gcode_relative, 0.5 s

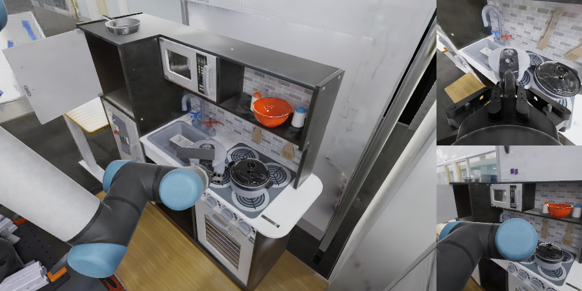R 527 -253 81, 65 41 -64, 54 -84 0, 28. Camera 142 -620 628, 60 48 -64, 63 -78 0

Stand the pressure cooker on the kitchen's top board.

G91 G1 X-8.2 Y1.8 Z56.7 A-0.1 B-0.2 C-2.5 S0.0
